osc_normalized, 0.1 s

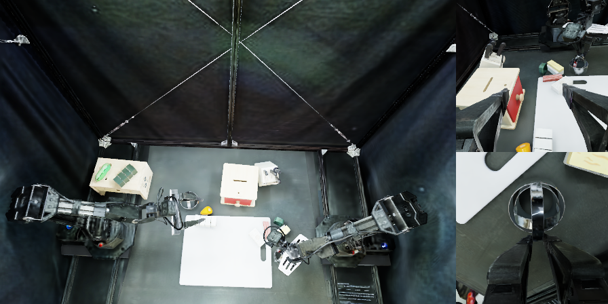R -82 -249 66, 0 0 -100, 80 -60 -1, 11. L 55 93 231, 16 -97 -18, -98 -14 -10, 60. Camera -218 12 1255, 44 -1 -90, 3 -100 2

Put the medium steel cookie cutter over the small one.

[0.000, 0.000, 0.000, 0.000, 0.000, 0.000, 1.00, 0.000, 0.000, 0.000, 0.000, 0.000, 0.000, -1.00]
